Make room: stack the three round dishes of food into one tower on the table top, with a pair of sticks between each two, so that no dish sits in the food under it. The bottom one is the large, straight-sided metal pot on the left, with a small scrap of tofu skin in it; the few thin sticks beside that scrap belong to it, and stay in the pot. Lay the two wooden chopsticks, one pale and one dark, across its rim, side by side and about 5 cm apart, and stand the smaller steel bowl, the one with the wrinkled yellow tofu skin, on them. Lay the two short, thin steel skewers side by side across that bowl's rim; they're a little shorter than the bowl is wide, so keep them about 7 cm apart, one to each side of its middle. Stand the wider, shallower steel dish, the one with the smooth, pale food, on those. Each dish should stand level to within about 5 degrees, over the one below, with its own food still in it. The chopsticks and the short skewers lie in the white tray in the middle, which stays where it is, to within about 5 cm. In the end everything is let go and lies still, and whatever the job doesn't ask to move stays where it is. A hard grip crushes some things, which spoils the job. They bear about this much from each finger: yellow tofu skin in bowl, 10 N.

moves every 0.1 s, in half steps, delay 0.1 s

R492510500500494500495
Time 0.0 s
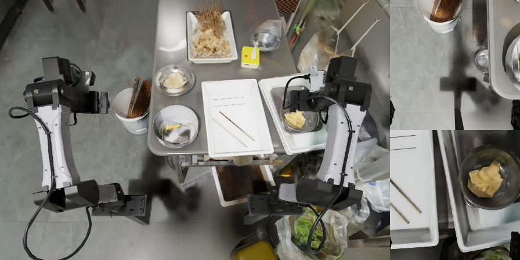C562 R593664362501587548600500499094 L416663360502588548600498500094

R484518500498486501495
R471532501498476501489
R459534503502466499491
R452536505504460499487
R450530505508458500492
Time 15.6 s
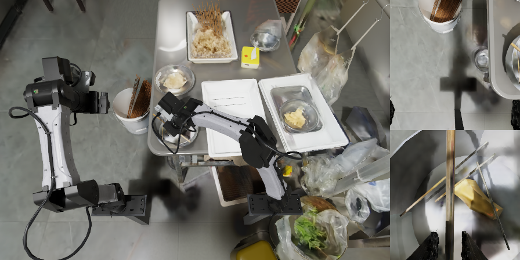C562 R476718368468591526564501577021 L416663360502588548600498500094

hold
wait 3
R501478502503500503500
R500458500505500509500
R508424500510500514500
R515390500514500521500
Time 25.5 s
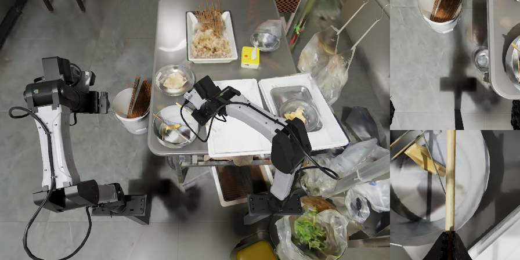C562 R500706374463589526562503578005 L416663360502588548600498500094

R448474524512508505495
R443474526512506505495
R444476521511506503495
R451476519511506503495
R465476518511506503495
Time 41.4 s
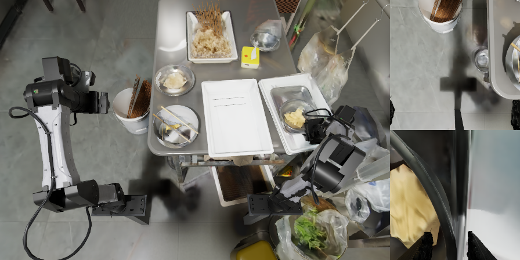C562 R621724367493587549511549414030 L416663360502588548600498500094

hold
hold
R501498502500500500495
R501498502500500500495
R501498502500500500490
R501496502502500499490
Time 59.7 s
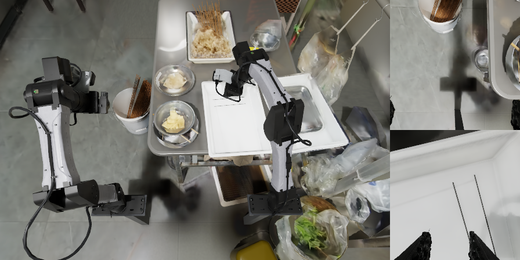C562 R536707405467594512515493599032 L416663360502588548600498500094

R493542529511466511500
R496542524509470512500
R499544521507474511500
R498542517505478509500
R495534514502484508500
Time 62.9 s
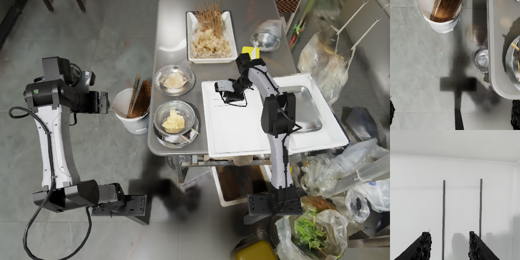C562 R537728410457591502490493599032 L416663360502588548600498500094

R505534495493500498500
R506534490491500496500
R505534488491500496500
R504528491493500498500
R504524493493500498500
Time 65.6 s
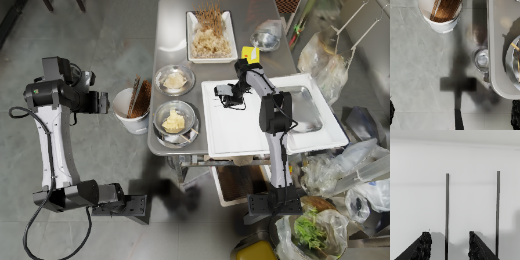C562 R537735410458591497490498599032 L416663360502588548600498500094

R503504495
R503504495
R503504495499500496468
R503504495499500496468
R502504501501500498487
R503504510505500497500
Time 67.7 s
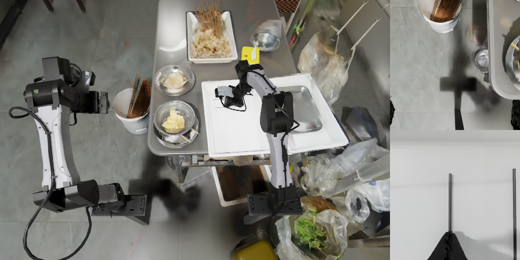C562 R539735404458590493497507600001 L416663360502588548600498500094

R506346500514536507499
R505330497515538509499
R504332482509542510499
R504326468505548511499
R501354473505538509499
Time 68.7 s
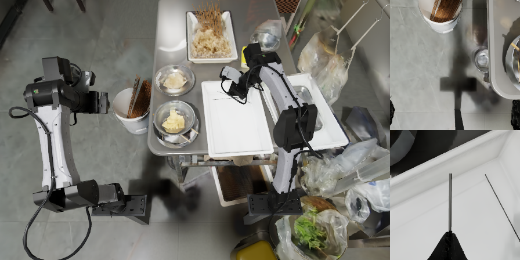C562 R533695394455588514539506592001 L416663360502588548600498500094

R445428480512524507499
R448440491516522506499
R438440494520520507499
R423436490523520508499
R430430494525514510499
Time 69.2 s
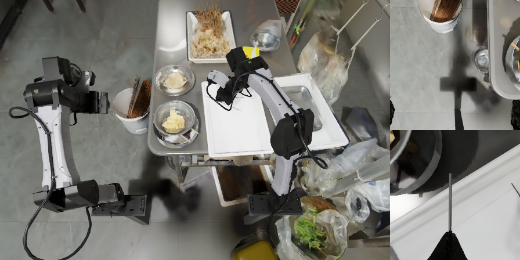C562 R523696387458590513547510588001 L416663360502588548600498500094

R429424496528514511499
R432424500528518513499
R420426494526520514499
R433426497526516514499
R429424498525514516499
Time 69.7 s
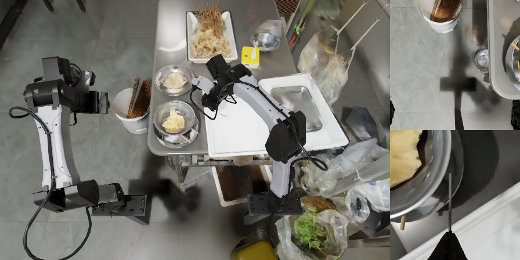C562 R507696380460590515550508586001 L416663360502588548600498500094

R428426501525518516499
R415428498525518516499
R426428503525516516499
R419428505525514516499
R416432510523518517499
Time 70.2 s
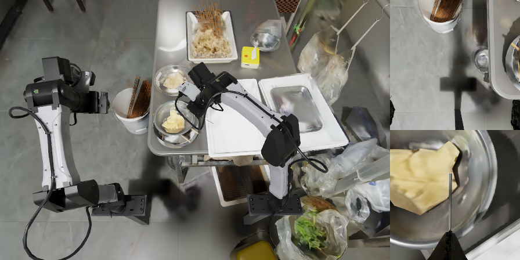C562 R495695374461590518553506584001 L416663360502588548600498500094

R403438509523520517499
R420446509521516515499
R423450508519514516499
R431444514519516516499
R432440516519516518499
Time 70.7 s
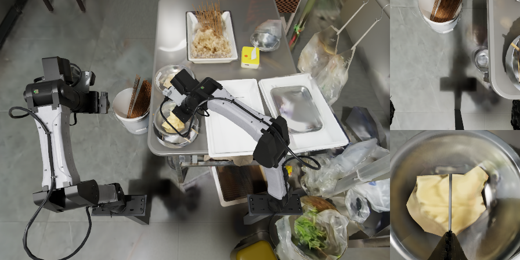C562 R483695371461589523558504582001 L416663360502588548600498500094

R437444511519514516499
R443448505516512514499
R455448510516510514499
R464448512516510512499
R468448511514510513499
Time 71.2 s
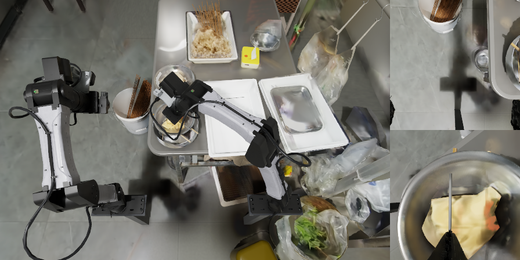C562 R476694370461588526560503580001 L416663360502588548600498500094

R465448509514510513499
R464450505514508513499
R466454503513508511499
R468454504513508511499
R473452507513508511499
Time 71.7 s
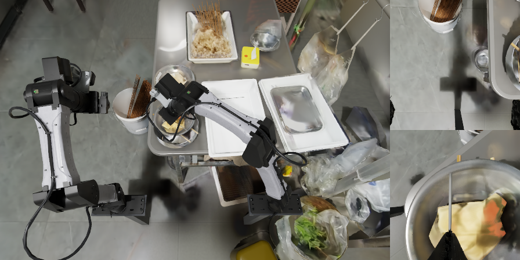C562 R473694369461588527561503579001 L416663360502588548600498500094

R478452510513508511499
R482450511511506511499
R483450513511506511499
R482452511511506511499
R482452511511506511499
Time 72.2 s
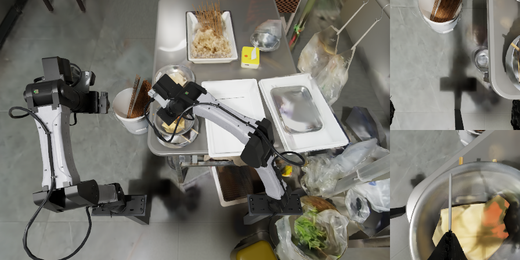C562 R472694369461588528562503578001 L416663360502588548600498500094

R486460508511504510499
R489472505508502508499
R495484503505502505499
R495486505505500505499
R495486505503500505499
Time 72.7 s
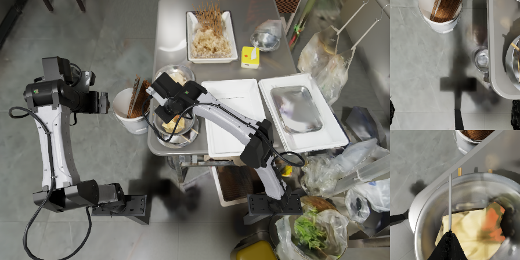C562 R470690370460586532564502577001 L416663360502588548600498500094

R495486503503500505499
R497488503
R499488502
R500490500
R502492499
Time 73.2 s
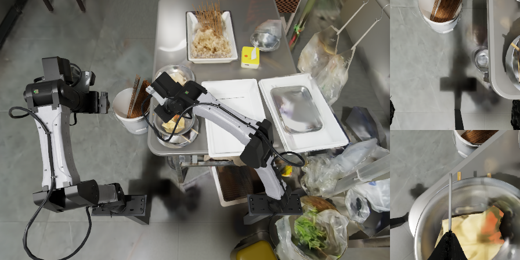C562 R470689370458585533564502577001 L416663360502588548600498500094

R501494498
R503494497
R503494497
R503494497
R503494497
R503494497
R503496497
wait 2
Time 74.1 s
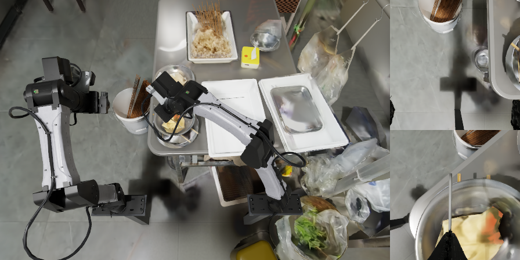C562 R470688370458584533564502577001 L416663360502588548600498500094

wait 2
R497520503497500497499
R495538503496500493499
R493556506494500491499
R491568506493500488499
R489578507490500486499
R489572507493500488499
R488578507490500486499
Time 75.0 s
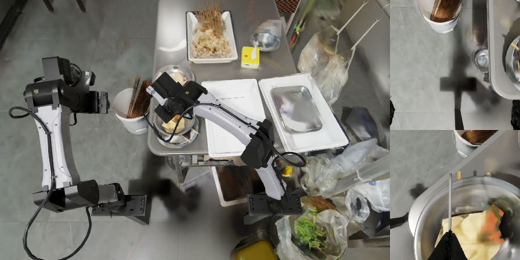C562 R470690370459585533564502577001 L416663360502588548600498500094

R489574507491500488499
R489574507491500488499
R489572507493500488499
R489566507493500489499
R489568507493500488499
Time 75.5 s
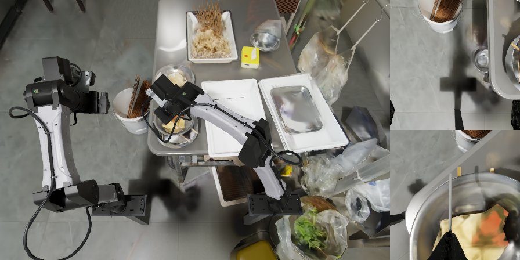C562 R469694370461587531564501577001 L416663360502588548600498500094

R489570507493500488499
R491572506493500488499
R491562506493500489499
R493554504494500491499
R493552504494500491499
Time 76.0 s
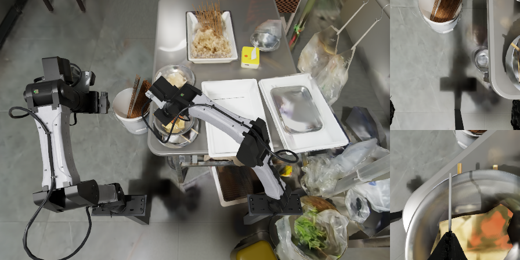C562 R469697371463588530564501577001 L416663360502588548600498500094

R493552504494500491499
R491552505494500491499
R493552504494500491499
R493546504496500493499
R495526503
R497504503
R496496501
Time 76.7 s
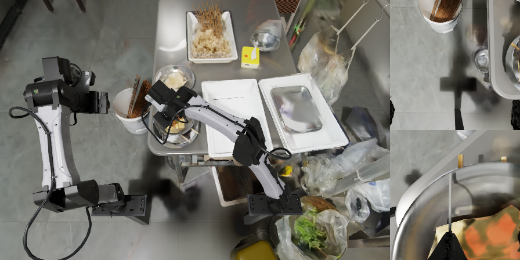C562 R469704371466590527564501577001 L416663360502588548600498500094

R498496501
hold
hold
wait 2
R502498501500500500515
R500498500500500500515
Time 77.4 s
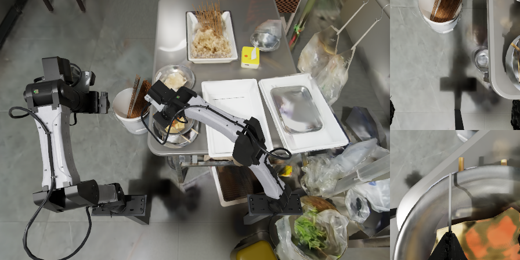C562 R468704371466590528564501577002 L416663360502588548600498500094

R500498500500500500512
hold
hold
hold
hold
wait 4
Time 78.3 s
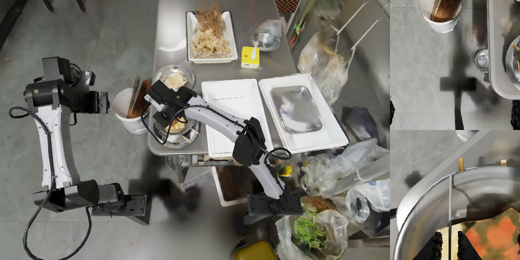C562 R468704371466590528564501577015 L416663360502588548600498500094

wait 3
R504482499501500502500
R505462497503500505500
R516430498507498511500
R529402499510494516500
R552404517512488513500
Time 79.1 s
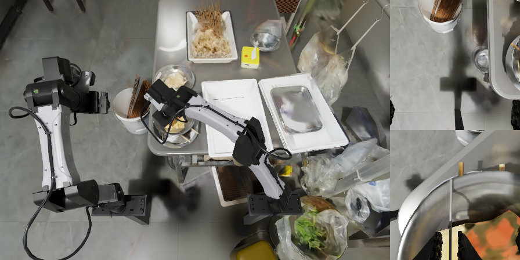C562 R468702371464589529564501577015 L416663360502588548600498500094

R572416530511480510500
R582446542510476506500
R581482547504472499500
R572500539503466497500
R563500533504462499500
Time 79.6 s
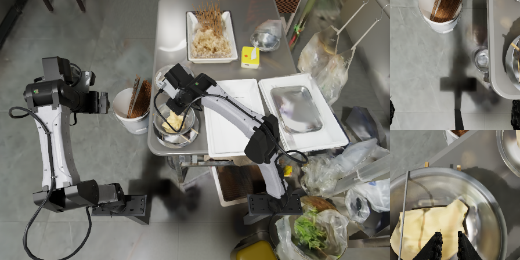C562 R481693381461586532559497581015 L416663360502588548600498500094

R566502530503462497500
R567494534504462501500
R566494532504462501500
R568500530504460499500
R569506527501460498500
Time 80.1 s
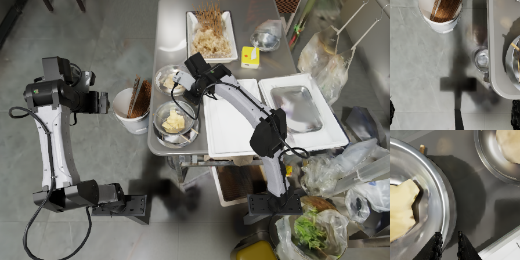C562 R496695394460587529544491589015 L416663360502588548600498500094

R566512524501460496500
R565518526499460496500
R562526531499460496500
R562536529497460495500
R563544527495462495500
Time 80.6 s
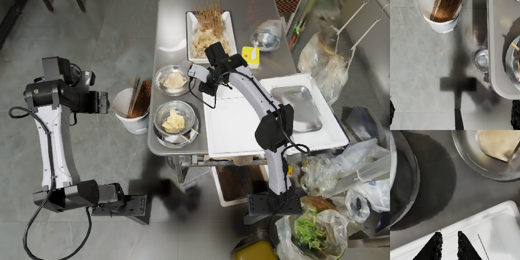C562 R509696403459587527530485594015 L416663360502588548600498500094

R562546525495462495500
R560544523495462497500
R558548524496462499500
R558552522496462499500
R555554519496464499500
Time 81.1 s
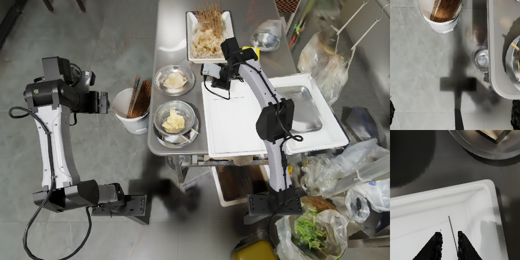C562 R524703415460589523511480597015 L416663360502588548600498500094

R534542503492472502500
R526540497493474504500
R519538495491476506500
R522540496491478506500
R520542497491482506500
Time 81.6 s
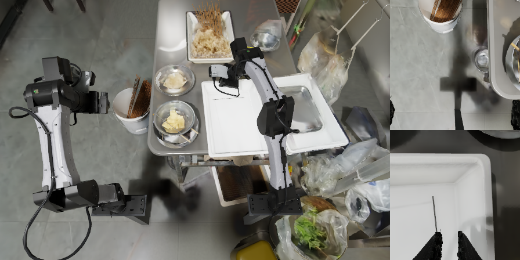C562 R531710420460589521499476597015 L416663360502588548600498500094

R521540492489484505500
R511528489489488507500
R505526488489488507500
R504526484490490509500
R507528486490490509500
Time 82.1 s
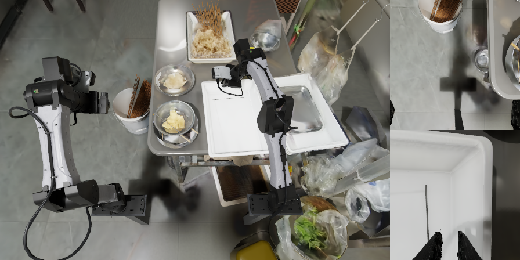C562 R534713422460589520494475597015 L416663360502588548600498500094

R509530485488490507500
R511536487488492507500
R507536486486492508500
R504528482486492510500
R499522482488494509500
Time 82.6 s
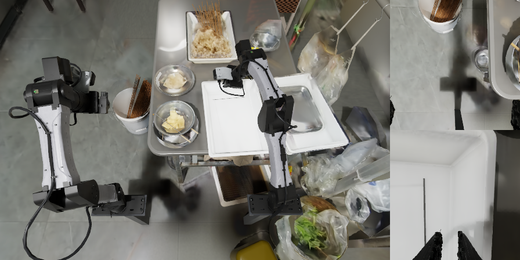C562 R536716423460590520492475597015 L416663360502588548600498500094

R499516480488494509500
R497514480488496509500
R497514480488496509500
R499514482488496507500
R500516484489498505500
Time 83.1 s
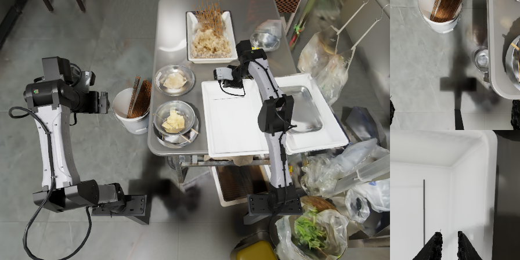C562 R536716423457589518491476597015 L416663360502588548600498500094

R500516485490498503500
R497508490
R498504494
R499504496
hold
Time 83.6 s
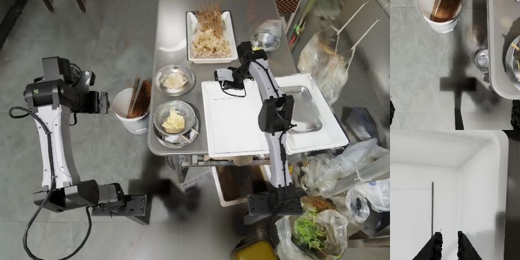C562 R536717421456589514490479597015 L416663360502588548600498500094

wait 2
R501520498498500499500
R501538496493500498500
R501556498491500496500
R501556502491500498500
R501548504493500498500
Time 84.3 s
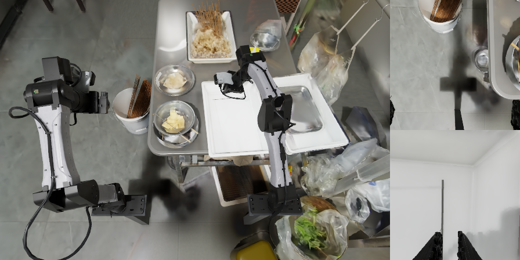C562 R536725419457590508490487599015 L416663360502588548600498500094

R501538504496500499500
R500526506499500498500
R500518508502500499500
R500514508
R500516508502500499500
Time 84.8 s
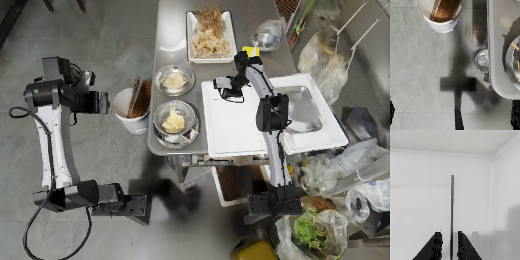C562 R536732418458591503490492599015 L416663360502588548600498500094

R500518508502500499500
R499516511
R499514513502500499500
R499516513
R498510515
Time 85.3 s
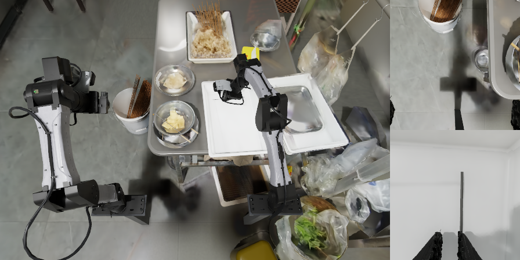C562 R536735417458591500490495599015 L416663360502588548600498500094

R500508515
R500508515
R500508515
R499508513
R500508515
R499508513
R501508512
R501506510
R500506508
R502506508
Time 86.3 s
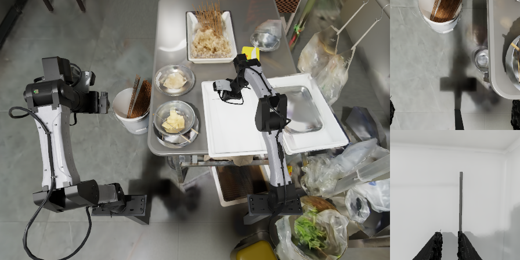C562 R536735418458591501490494599015 L416663360502588548600498500094

R502506506
R503506505
R503506503
R503506503
R504506501
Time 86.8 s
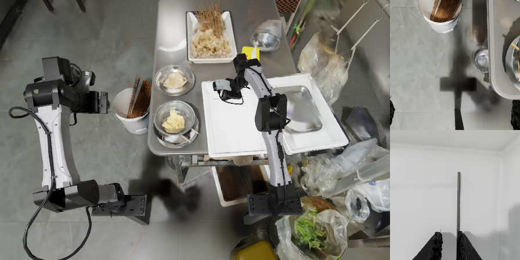C562 R536735418457590502490493599015 L416663360502588548600498500094

R504506501
R502506501499500496484
R502506501499500496484
R504506501499500496495
R507506494
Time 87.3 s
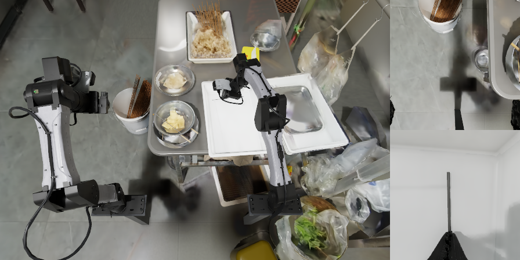C562 R536735419457590502490493599001 L416663360502588548600498500094

R507506494
R507506494
R507504494
R507504496
R507504496
R507504496
R507504496
R507504496
R507504496
R505504497
R508484490497508497499
R510464485498514499499
R514426474496526501499
R517388462495538503499
R518346458496546507499
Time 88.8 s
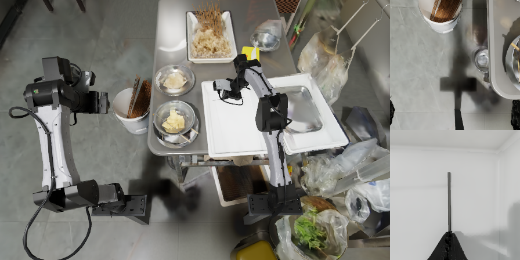C562 R537735415458591501497498600001 L416663360502588548600498500094

R511348480504538507499
R511318487511540511499
R509354487511530510499
R509344471505536511499
R510328458503542512499
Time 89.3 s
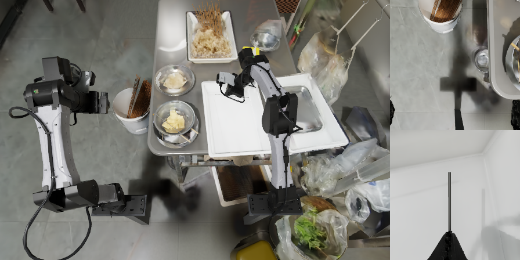C562 R538719414457590510517498599001 L416663360502588548600498500094

R508350461503536512499
R489340449505540511499
R469338438506544513499
R475368445503536512499
R450382445505528511499
